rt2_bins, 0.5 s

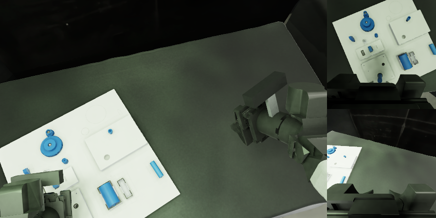R 331 -268 134, 72 27 -64, 35 -94 0, 48. L 227 213 76, 35 -6 -93, -16 -99 0, 39. Camera 140 -7 754, 41 -12 -90, -29 -96 0

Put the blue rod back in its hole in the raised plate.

0 128 128 128 128 128 128 91 129 128 114 127 128 128 120
